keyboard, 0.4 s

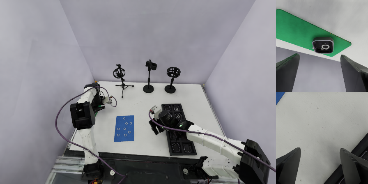R 103 714 326, -44 72 54, 77 -1 64, 63. L -380 773 505, -11 99 0, 34 4 -94, 68. Camera 832, -2 75 66, 100 3 0

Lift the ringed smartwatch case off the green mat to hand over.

L> d2 f17 s8 k2 l1
